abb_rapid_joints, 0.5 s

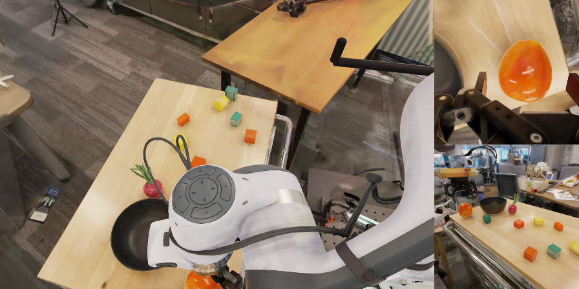R joints 23 -5 1 -138 0 133 -40, 440 199 94, 2 0 -100, -90 44 -2, 88. Camera 384 329 722, 15 -57 -81, -97 -26 0
MoveAbsJ [23.2,-5.4,1.0,-137.7,0.2,133.0,-39.7], vmax, fine, tool0;
g_MoveTo 88.1;

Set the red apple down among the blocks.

MoveAbsJ [24.1,-3.3,1.9,-133.9,0.5,130.1,-40.6], vmax, fine, tool0;
g_MoveTo 88.2;
